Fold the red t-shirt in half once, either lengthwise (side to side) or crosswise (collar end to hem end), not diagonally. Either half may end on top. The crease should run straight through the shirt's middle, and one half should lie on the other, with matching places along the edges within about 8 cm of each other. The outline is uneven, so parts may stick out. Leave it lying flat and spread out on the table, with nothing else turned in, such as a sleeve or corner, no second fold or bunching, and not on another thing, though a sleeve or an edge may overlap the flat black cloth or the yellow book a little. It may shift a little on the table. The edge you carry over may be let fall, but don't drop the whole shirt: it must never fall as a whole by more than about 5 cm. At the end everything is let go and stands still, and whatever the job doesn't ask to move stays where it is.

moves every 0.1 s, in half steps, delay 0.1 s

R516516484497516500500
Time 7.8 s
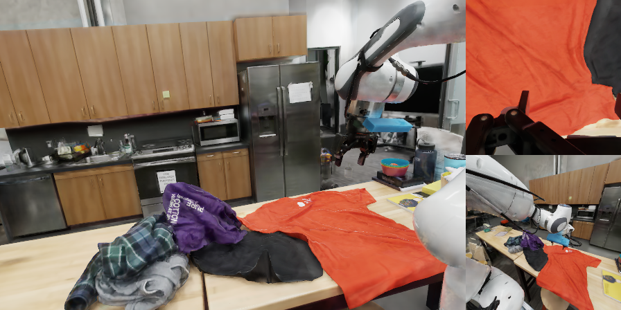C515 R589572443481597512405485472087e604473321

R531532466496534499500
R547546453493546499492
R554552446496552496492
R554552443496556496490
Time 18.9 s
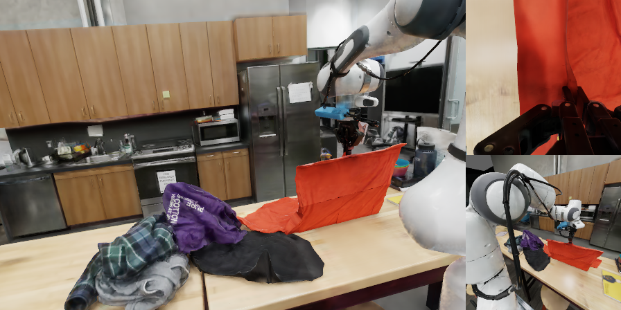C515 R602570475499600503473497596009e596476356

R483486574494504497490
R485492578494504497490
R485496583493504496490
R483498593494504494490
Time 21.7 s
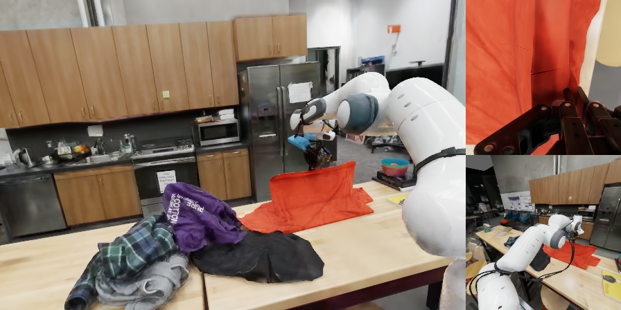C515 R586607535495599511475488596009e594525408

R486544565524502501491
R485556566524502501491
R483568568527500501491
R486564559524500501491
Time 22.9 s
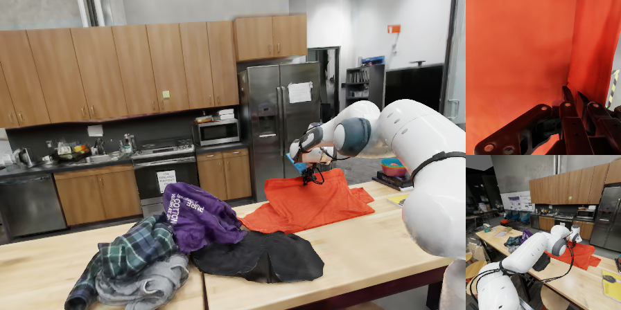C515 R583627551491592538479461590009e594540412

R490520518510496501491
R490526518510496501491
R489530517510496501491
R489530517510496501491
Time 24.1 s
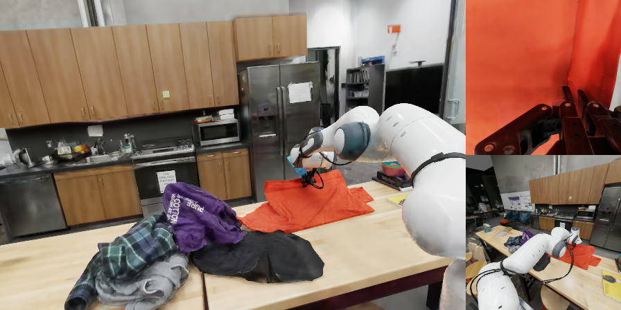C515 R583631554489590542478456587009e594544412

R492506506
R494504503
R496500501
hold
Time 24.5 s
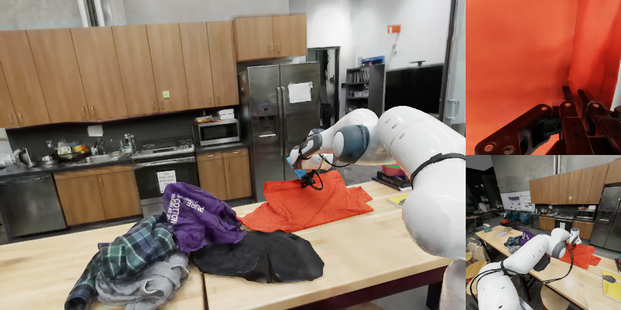C515 R582632555489589543478455587009e593545412

hold
R499498499500500500540
R500496497499500501540
R500492497497500500540
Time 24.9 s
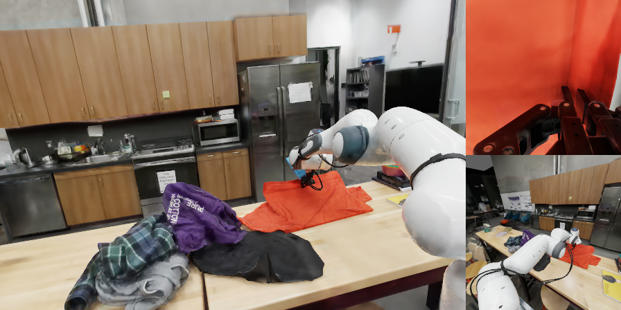C515 R581632555489589544478455586016e593546413

R506482497499500499532
R508446497499500499523
R511418492499500499514
R514378475
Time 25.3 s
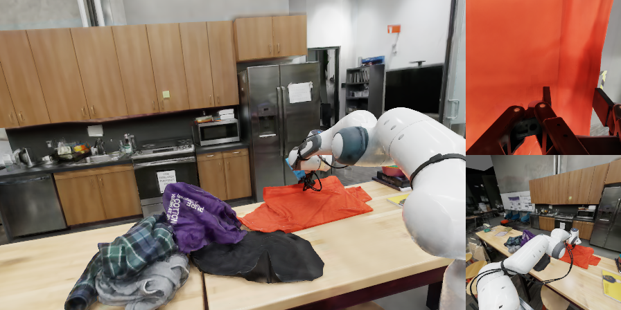C515 R580632555488589544478454586051e593545412

R518350453
R525340421494498497500
R524380419492498497500
R530386400490498496500
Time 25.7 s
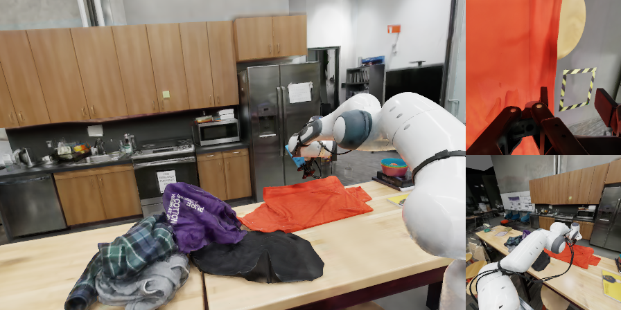C515 R581611555488587547479451585053e594531409

R527428411490498496500
R521456425492498497500
R517476441492498497500
R513488453494498497500
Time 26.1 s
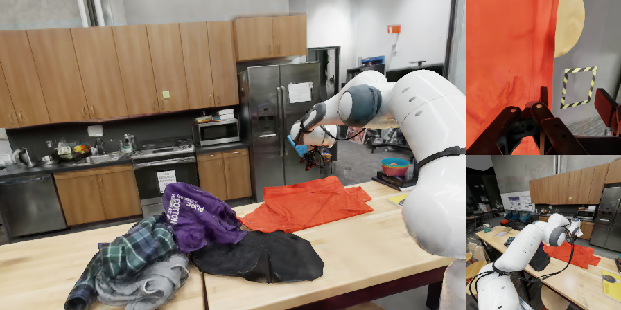C515 R583603549488588545479453586053e595519405

R513490462
R511486466
R510486470
R507492473
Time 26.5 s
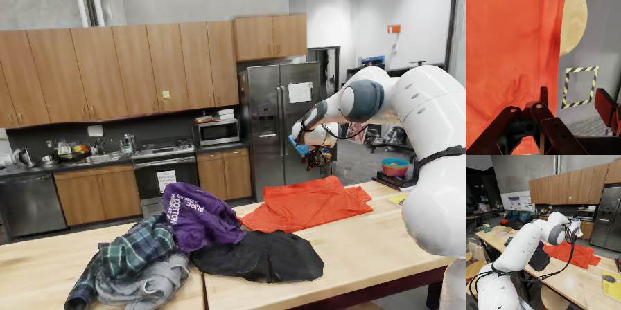C515 R584602547489588545478453586053e595516404

R501502479
R499510484
R496512493
R497508500
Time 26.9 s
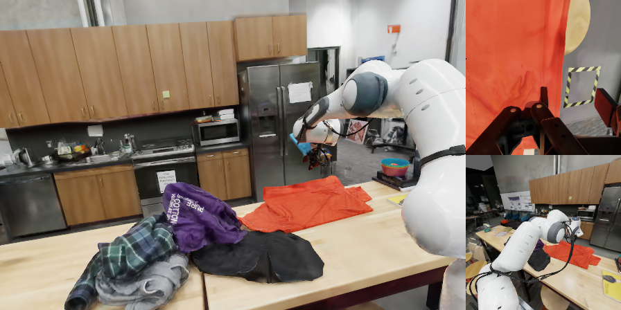C515 R585601543489589544478455586053e595513402

R499504504
R499500507
R499500507
R499500507
R499500507
R499500507
R500500506
R501500507
R500502506
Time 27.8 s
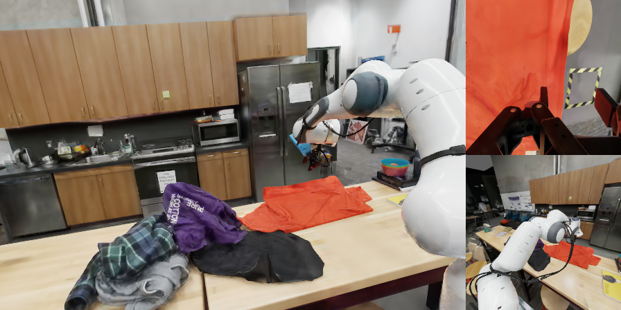C515 R584601543489589544477455586053e595513402

R501502504
R500504503
R500504503
hold
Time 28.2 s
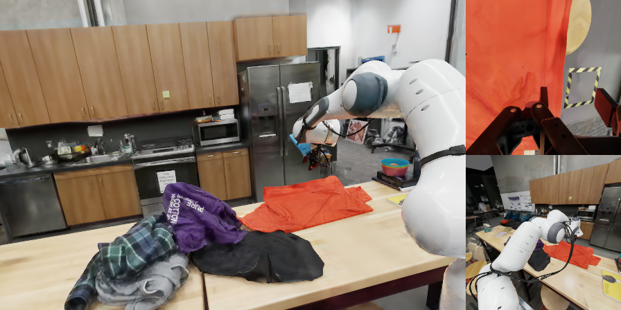C515 R584602543489589544477455586053e595513402

hold
hold
hold
hold
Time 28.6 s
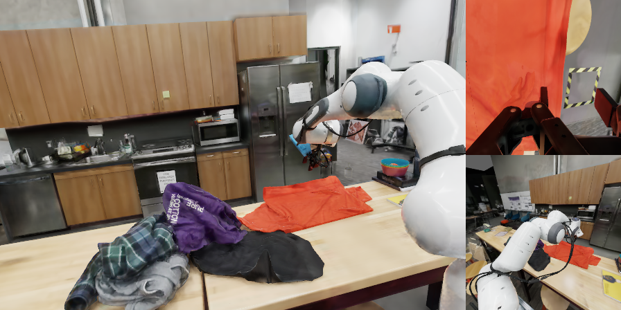C515 R584602544489589544477455586053e595513402

hold
hold
hold
hold
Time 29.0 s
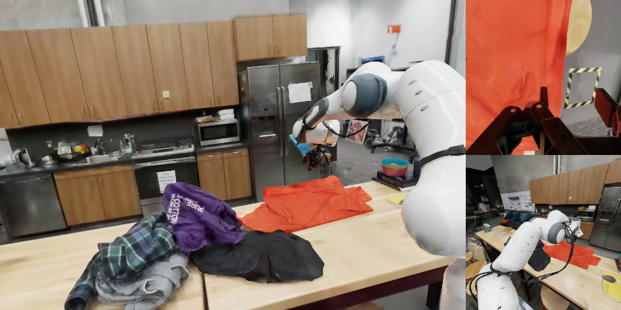C515 R584602544489589544477455586053e595513402

hold
hold
hold
hold
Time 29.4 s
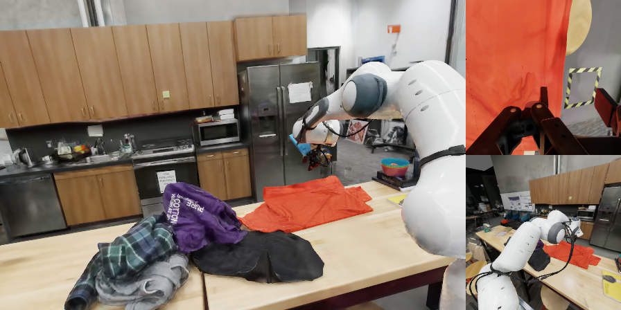C515 R584602544489589544477455586053e595513402

hold
hold
hold
hold
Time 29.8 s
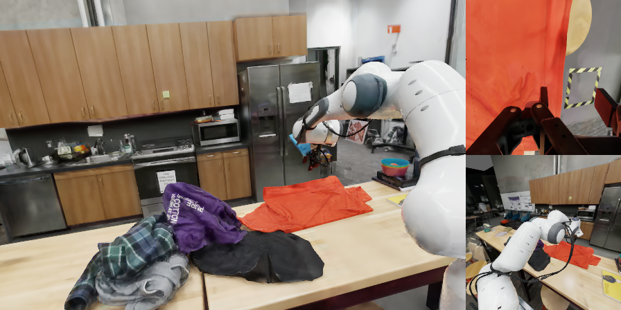C515 R584602544489589544477455586053e595513402

done
